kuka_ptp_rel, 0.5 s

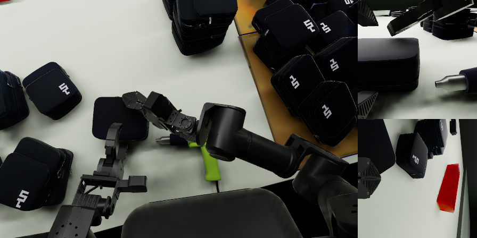R joints -17 -26 52 -121 -33 39 -11, 412 135 89, 55 71 -43, 79 -61 0, 0. L joints -14 70 -91 -151 -51 74 3, 316 169 57, 88 -19 -44, -43 10 -90, 106. Camera 155 8 777, 23 -3 -97, -14 -99 0

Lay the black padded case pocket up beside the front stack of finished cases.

R: PTP_REL {A1 -0.31, A2 -0.24, A3 0.37, A4 3.04, A5 1.15, A6 -2.84, A7 1.91}
L: PTP_REL {A1 6.96, A2 -2.66, A3 3.26, A4 1.28, A5 -5.37, A6 2.05, A7 1.32}
L: GRIP(106.0)
